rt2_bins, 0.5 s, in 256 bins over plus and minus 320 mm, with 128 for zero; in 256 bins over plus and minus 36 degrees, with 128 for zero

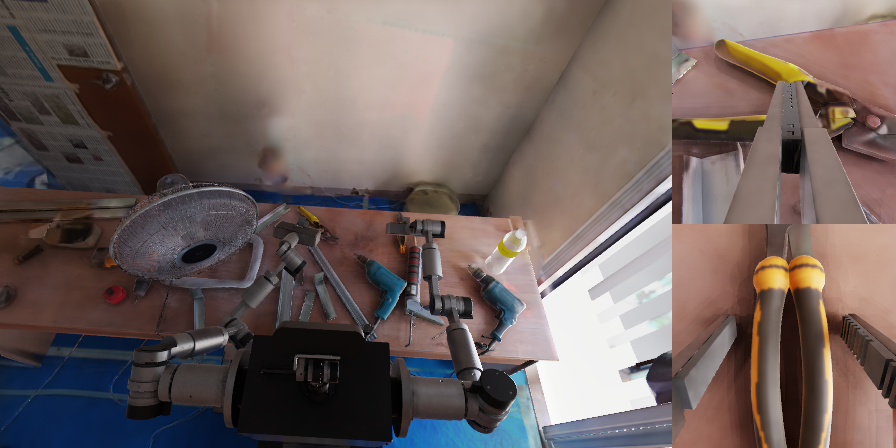R 708 -293 15, 50 0 -87, -1 -100 -1, 58. L 668 105 101, 77 -16 -61, -21 -98 -1, 0. Camera -134 -24 1275, 57 1 -82, 5 -100 2

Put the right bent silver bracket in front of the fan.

0 127 128 138 128 128 128 96 119 124 130 123 142 138 213
